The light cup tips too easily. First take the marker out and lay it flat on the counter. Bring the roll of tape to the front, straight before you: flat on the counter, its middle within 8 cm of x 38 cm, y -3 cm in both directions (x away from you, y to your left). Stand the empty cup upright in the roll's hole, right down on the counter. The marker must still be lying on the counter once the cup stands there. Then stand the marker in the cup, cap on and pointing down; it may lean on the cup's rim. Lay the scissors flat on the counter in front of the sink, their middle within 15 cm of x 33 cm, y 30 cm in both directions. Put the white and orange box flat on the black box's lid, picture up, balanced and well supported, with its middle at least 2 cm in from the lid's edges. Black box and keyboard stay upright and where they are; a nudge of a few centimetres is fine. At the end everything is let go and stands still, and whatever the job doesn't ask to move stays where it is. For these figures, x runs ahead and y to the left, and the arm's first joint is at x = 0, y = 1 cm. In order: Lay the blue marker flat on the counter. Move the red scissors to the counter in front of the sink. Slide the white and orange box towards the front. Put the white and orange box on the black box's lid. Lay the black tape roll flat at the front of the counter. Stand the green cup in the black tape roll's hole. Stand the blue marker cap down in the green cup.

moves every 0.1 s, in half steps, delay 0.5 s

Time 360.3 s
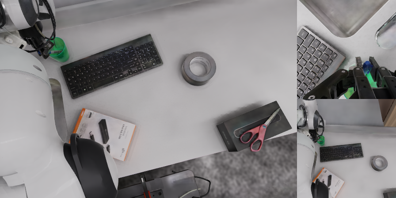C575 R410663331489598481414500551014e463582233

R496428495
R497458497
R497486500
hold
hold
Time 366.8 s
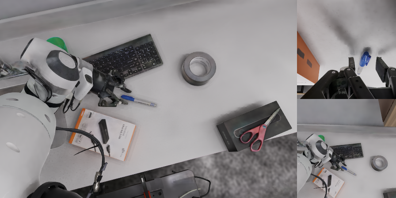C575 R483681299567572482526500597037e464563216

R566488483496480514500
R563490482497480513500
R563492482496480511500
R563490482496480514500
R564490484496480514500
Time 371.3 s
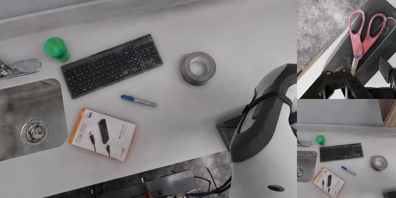C575 R592660272500600499415500553048e503553202

hold
R498508494500516500500
R497518487500532500500
R497536487500526500500
R498548491502514499500
R502544499500506497500
R501536502
R501514504500500500460
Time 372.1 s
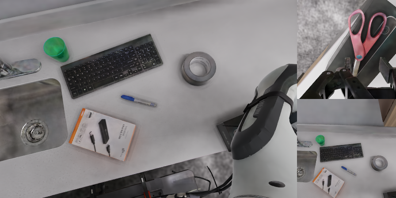C575 R592661270499600499422500562048e503554203

R503504500501502502460
R504498499500500500460
R500502500500500500465
R498502501500500500466
R500502500500500500466
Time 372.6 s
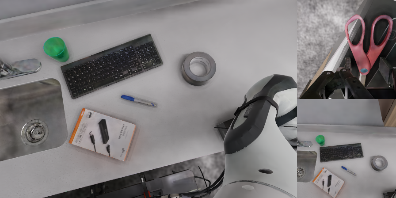C575 R592670269500600500426500567045e503555205

hold
hold
hold
hold
R500482500
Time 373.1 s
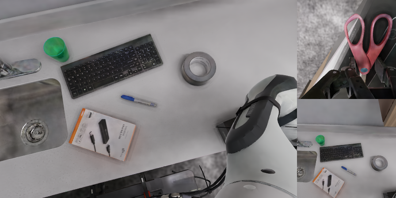C575 R592670269500600500426500567034e503555204

R500460500
R500440500
R499436496
R499466496
R500490497
hold
R503496500
R503494500
R502494499
R500496497
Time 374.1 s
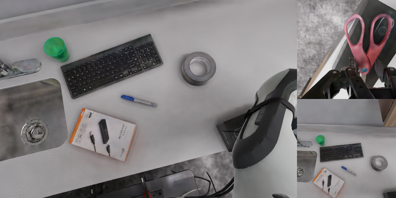C575 R592660269499600500426499567034e503553200

hold
hold
hold
hold
R483502511500494500490e496498498
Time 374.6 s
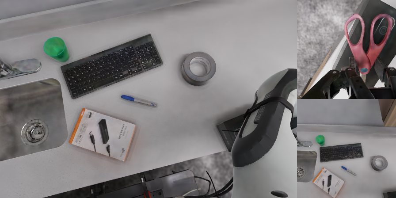C575 R592660269500600500426500567034e502553201

R432512540500478503490e485494494
R359524574499456506490e471488487
R290532593501436507490e460482479
R235536586501420507490e454478465
R188534560501406507490e455476451
R161530520502396506490e462476441
R152526471504388505490e470478432
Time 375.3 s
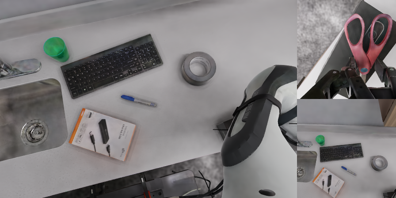C575 R577662277497600499415498553034e499551198

R169524419505384503490e485482427
R199520374507384502490e498486427
R245518344508388501490e511490432
R300516333509398498490e521494437
R353516338509410498490e525498449
